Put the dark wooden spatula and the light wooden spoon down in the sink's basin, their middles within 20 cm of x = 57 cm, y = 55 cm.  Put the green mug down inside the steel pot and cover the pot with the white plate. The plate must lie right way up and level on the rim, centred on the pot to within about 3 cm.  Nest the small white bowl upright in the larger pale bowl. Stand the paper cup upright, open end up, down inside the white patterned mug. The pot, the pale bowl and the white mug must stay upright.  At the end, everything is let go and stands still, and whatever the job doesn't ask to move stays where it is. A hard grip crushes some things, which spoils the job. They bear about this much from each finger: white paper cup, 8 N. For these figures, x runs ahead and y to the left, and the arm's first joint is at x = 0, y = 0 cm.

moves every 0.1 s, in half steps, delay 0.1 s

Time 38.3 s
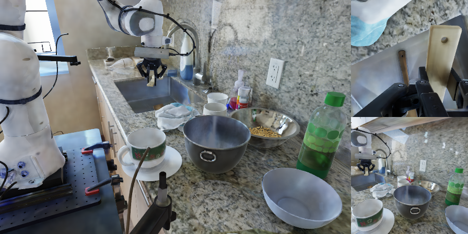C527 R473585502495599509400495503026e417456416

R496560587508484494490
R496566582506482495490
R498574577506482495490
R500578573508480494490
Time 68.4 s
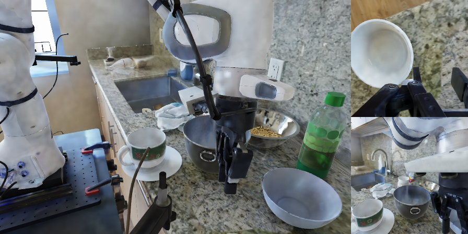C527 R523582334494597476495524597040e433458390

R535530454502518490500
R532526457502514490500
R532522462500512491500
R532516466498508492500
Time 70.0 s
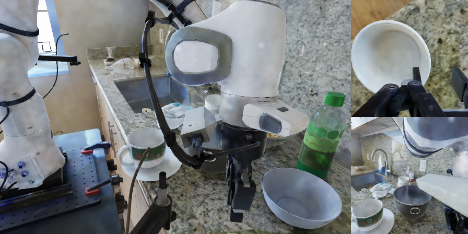C527 R526588326497598482512518598040e440462388

R509504491
R504502498
hold
R499496503
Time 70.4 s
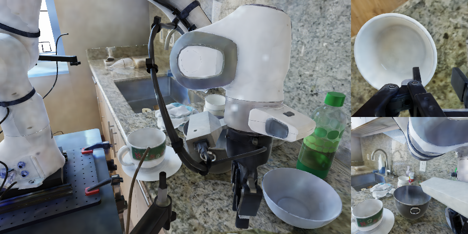C527 R528590323497598480512520597040e443464388

R497496504
R497496504
R497496504
R497496504
R497496504
R497496504
R497496504
R496514504
R494534505
R493552504
R493564499
R494570492
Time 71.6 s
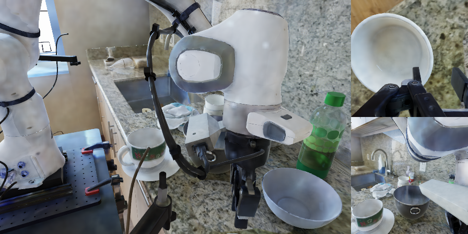C527 R528592325498598482512518598040e444465388

R496570487
R499562485
R499552485
R501536488
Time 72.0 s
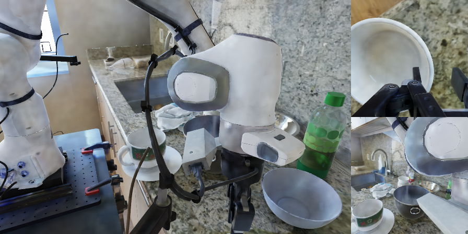C527 R527600324498598482512518598040e447468387

R504522489
R505514493
R505510493
R505510493500500500460
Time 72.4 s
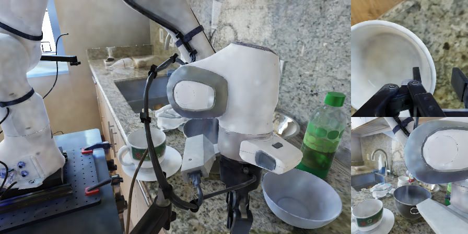C527 R526603324498598482512518598040e449469387

R505510493500500500460
R505510493498500501463
R504508494498500501472
R503506496498500501482
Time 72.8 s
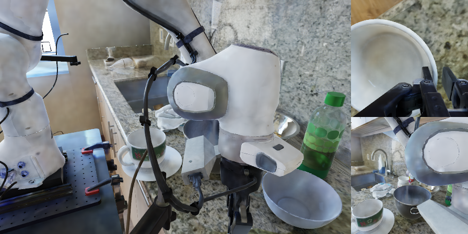C527 R527603323498598482512518598019e449469387

R502504499500502500491
R496504502500502500493
R496504502500502500493
R496504502500502500493
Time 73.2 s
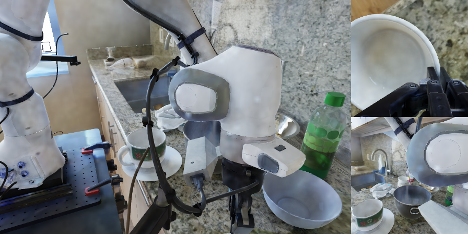C527 R527603323498598481512519598007e450470387

R496504502
R496504502
R496504502
R496504502
R496480502
R496456502
R499428503
R501400506
R508384516
R514376524
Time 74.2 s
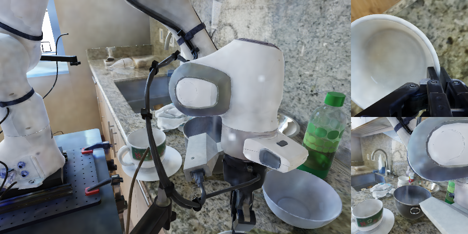C527 R528601322498598481513519597007e449469387

R527388536
R536402545
R546422553
R555438558
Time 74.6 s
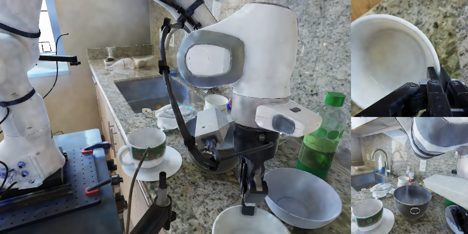C527 R533588328499598483513517598007e444465389

R561450561
R568458560496498504494
R572466556496498504494
R574470555496500504494
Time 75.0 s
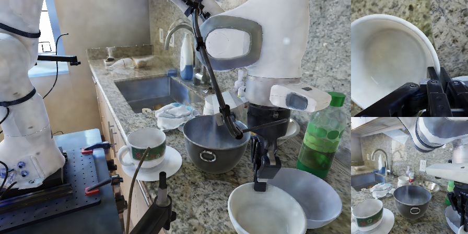C527 R540585337499599484513516598007e444465391

R576472554495500503494
R578474555
R579474557
R578472559
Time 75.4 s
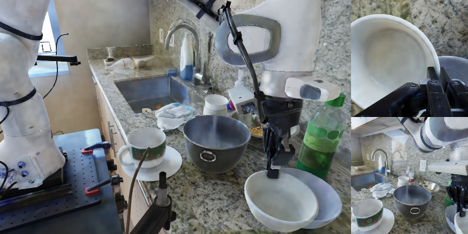C527 R552585348499598483512517598007e450470395

R577472558
R572470551
R560468540
R551468531
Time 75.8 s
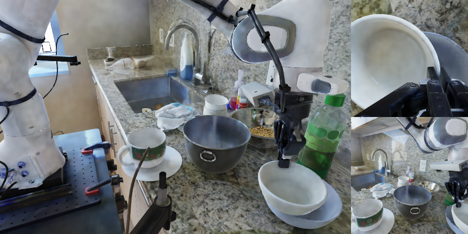C527 R562586358499599483512517598007e455476397

R543468523
R537466520
R531464518
R528464515
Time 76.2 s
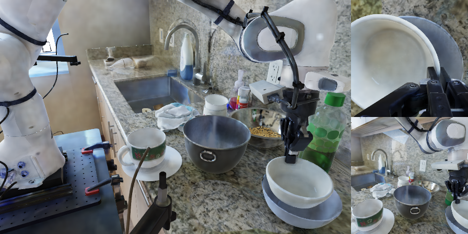C527 R568587362499598483512517598007e459480399

R521464510
R518464509
R518462509
R517462512
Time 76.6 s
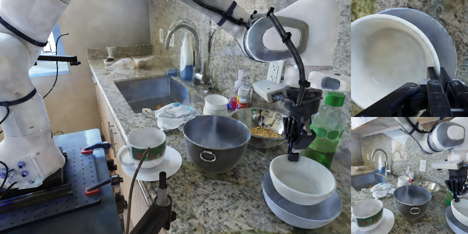C527 R570587364499598482512518598007e460482399

R516462510
R512462507
R508462503
R506462499
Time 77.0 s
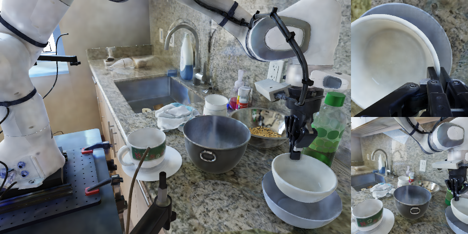C527 R572587366499598482512518598007e461483399

R504462498
R504462498
R504462498
R503464496
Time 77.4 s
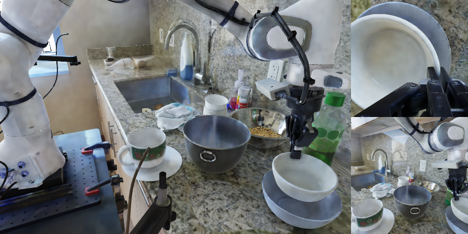C527 R572587366499598482512518598007e461483400

R499472494
R495482494
R493492495
R492496497
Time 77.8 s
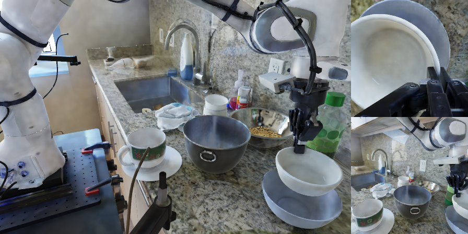C527 R574583366498598482513518598007e461483399

R493500499
R494500501
R495500503
R495500503
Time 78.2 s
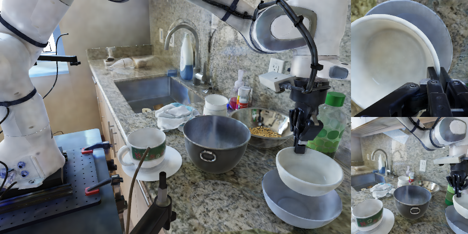C527 R573582365498598481512519597007e461483399

R495500503
R495500503
R497500504
hold
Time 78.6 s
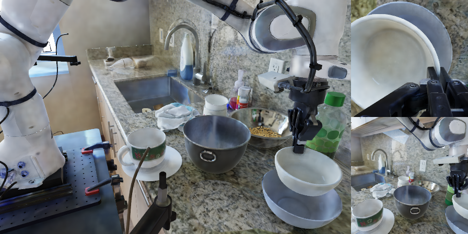C527 R573582365498598481512519597007e461483399

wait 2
R504502498
R504502498
R504502498
R504502498
R504502498
R504524496
R506548495
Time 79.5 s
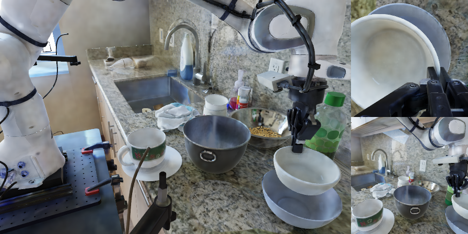C527 R572582366498598481512519597007e461482400

R506568495
R507576496
R511574499
R513554498
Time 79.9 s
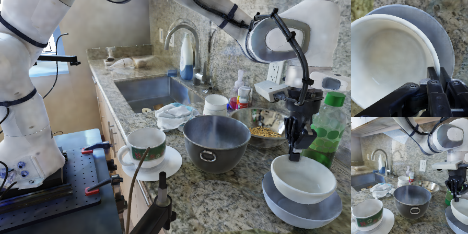C527 R571589365498598480512520597007e462484400

R513544500
R513536500
R513532500
R513532498
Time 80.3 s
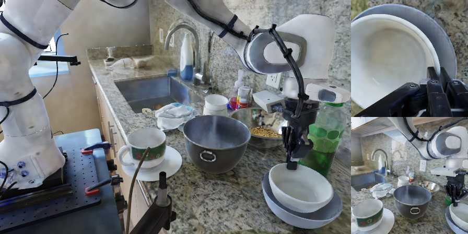C527 R571595365497598479512521597007e463487400

R513528498
R513530498
R512530501
R512532501
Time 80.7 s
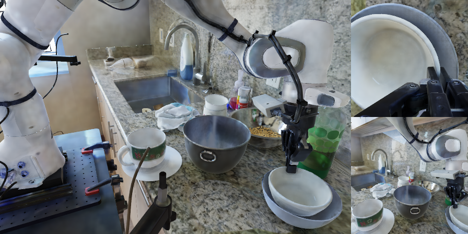C527 R571597365497598479511521597007e464488400

R512530501
R512524501
R512520501
R512516501
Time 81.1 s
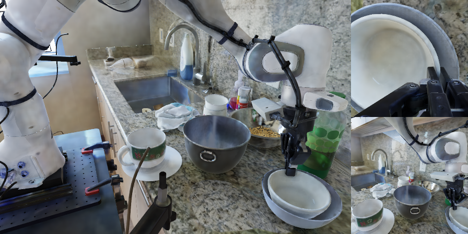C527 R571599365497598479511521597007e465489400

R512514501
R511512499504502500514
R511508499503500501512
R511504499502500499511
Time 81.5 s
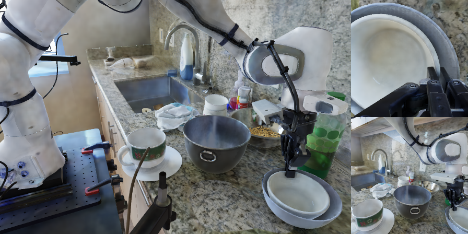C527 R572601365498598481513519597011e465489400

R505504502
R499506503
R497508504
R495506503
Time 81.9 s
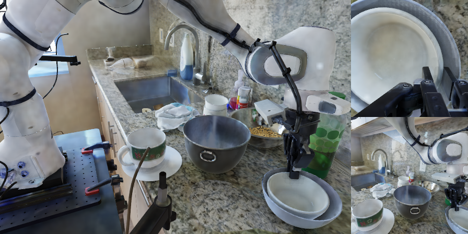C527 R574600365499598481513519597018e466490399

R495504503
R495502503
R496500502
R496498502
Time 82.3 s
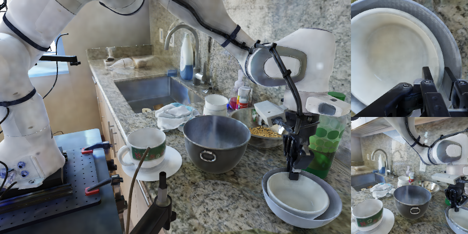C527 R573601365498598481513519597018e466491399

R496498502
R496498502
R496498502
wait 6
R498474505
R498450510
R487424515500500500522
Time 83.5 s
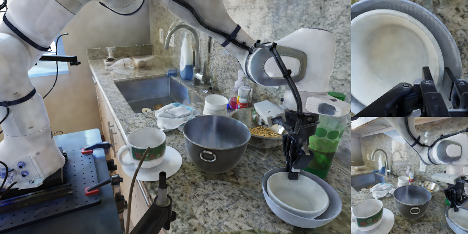C527 R573601365498598481513519597018e466490399

R478408518500500500522
R454408516500498500520
R434416510500498500511
R409434505
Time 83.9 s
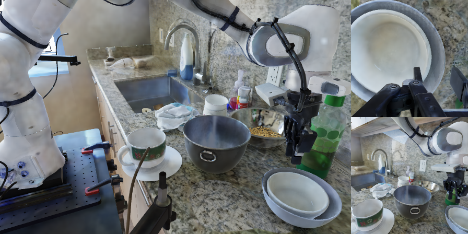C527 R573589369499599484513516598039e462484400

R393448504499500503500
R383460507501500502500
R382466509
R382470509501500497500
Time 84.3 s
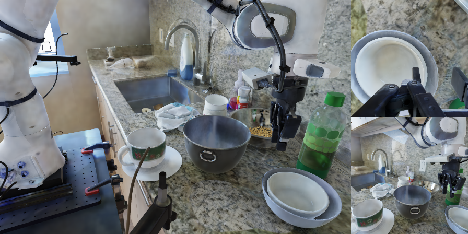C527 R561581371497599486512514598041e453473400

R382472509
R383476511499500494500
R383476511501500493500
R384478513501502493500
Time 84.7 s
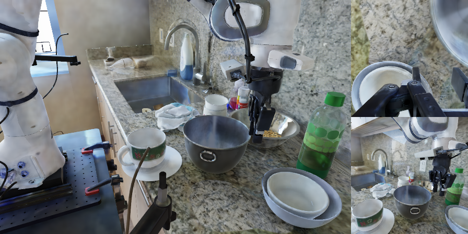C527 R546577373496599488510512599041e441463398

R386478514501502493500
R386480514501502493500
R389480515503502492500
R390480516503502492500
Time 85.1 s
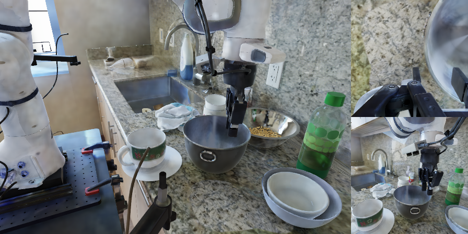C527 R532574375495599490510511599041e428456394

R392480515503502492500
R393480517505504491500
R393482517505504491500
R393484519505502491500
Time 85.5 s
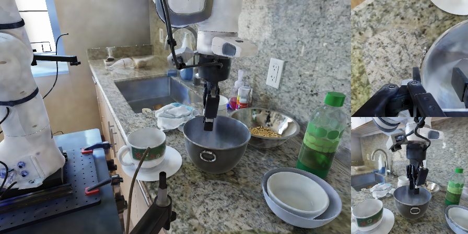C527 R517571378495600492510508599041e414451388

R393486522505502491500
R393492522505502491500
R391496523505502491500
R392506520505502491500
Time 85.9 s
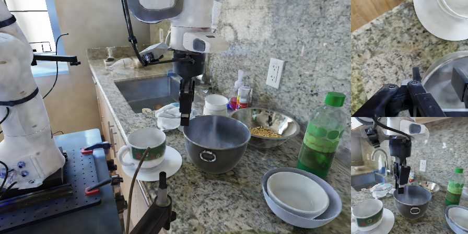C527 R503569381496600495510506599041e399449382

R393512517505504491500
R398524515505504491500
R410530513503504492500
R431530509503504492500
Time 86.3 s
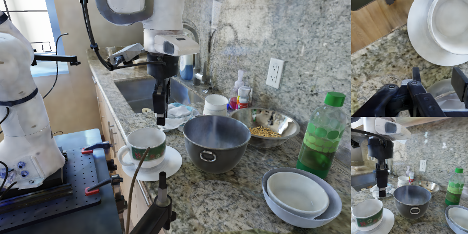C527 R488571383496600498509503600041e385451377

R448532508502504490500
R462530505500502491500
R470530503500502491500
R477526503500504491500
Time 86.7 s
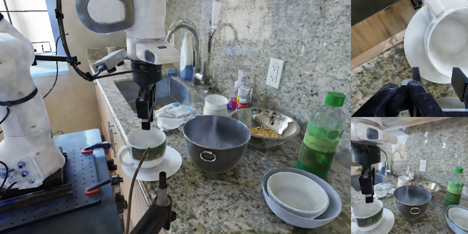C527 R479575385496600500509501600041e377452375

R483524502498504492500
R488518499498504492500
R493518499498504492500
R493518499498504492500
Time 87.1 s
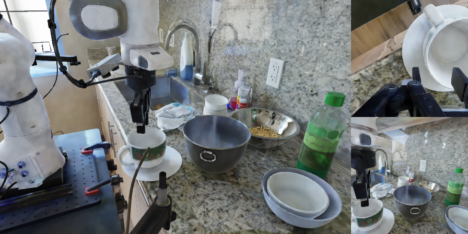C527 R476578386497600500509500600041e375453374

R492520497498504492500
R492518497499504494500
R496514497499504494500
R498510496498504492500
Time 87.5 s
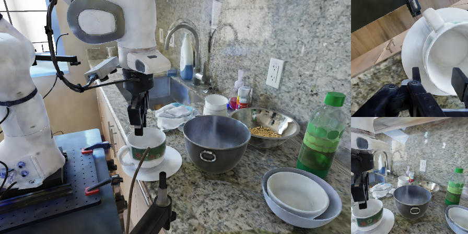C527 R475580386497600501509500600041e375453375

R503508496498504492500
R503506496498504492500
R503506496498504492500
R503504496498504492500
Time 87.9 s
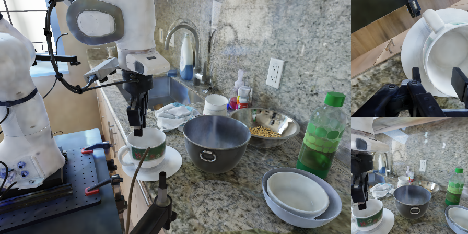C527 R475580386497600501509500600041e375453375

R501504497499504494500
hold
hold
hold
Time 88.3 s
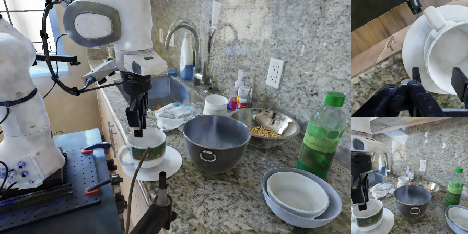C527 R475581386500600500511500599041e374453374

hold
hold
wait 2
R502520499
R502538499
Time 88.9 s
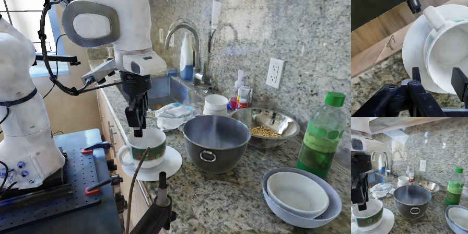C527 R475581386501600500511500599041e373453374

R500556500
R500566500
R502568499
R504566498498498505500
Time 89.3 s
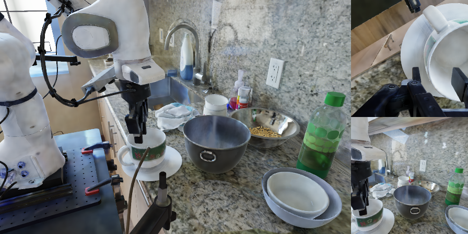C527 R474587386502600501512498599041e378452375

R504558498498496505500
R504548500498496505500
R505534502497496504500
R504520504
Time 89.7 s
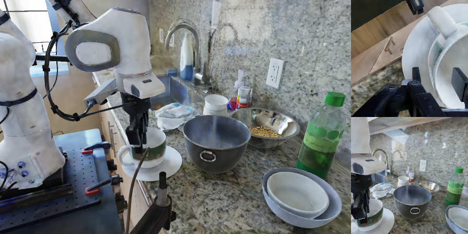C527 R474594385501600501513499599041e387450378

R504512504
R504506504
R505504506499496503460
R505504506499496503460
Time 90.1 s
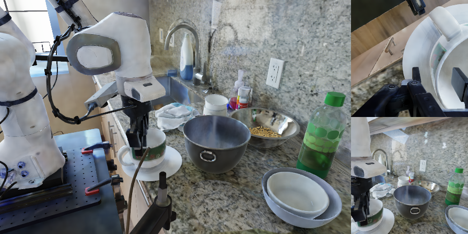C527 R474595385501600500512500599039e390450378

R504504504499496503462
R505504502501498502472
R505502497501498502481
R505502497501500502491
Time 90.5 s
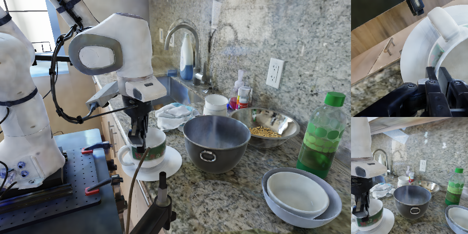C527 R475596386501600500511500599008e391450379

R500502500501500502495
R497502499501500502495
R497502499501500502495
hold
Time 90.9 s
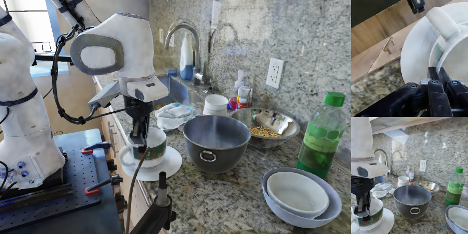C527 R475596386500600500510500599005e392450379

hold
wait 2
R501480502
R504458503
R515432508
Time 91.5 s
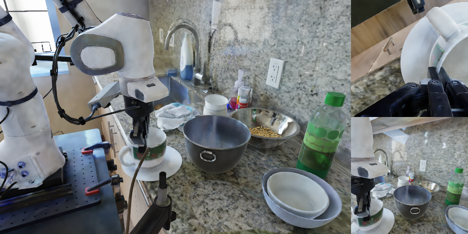C527 R475596386500600500510500599005e391450379

R528410515501502497495
R536392518502506495495
R536382518502508495495
R529376513502512495495
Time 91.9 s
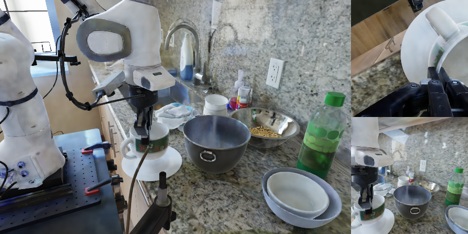C527 R478587386497600499510501599005e387450377

R522376509501516493495
R521376507501518493495
R522378505501520493495
R536386500499520494495
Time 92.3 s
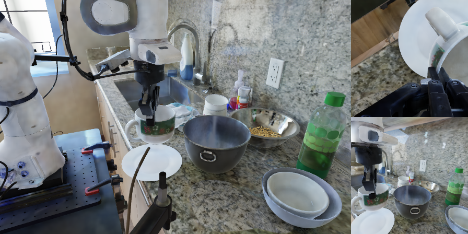C527 R482573388498600500515500599005e379452376

R550394498499522494495
R566412494498522496495e520494504
R580428494498522496495
R590448493497522499495
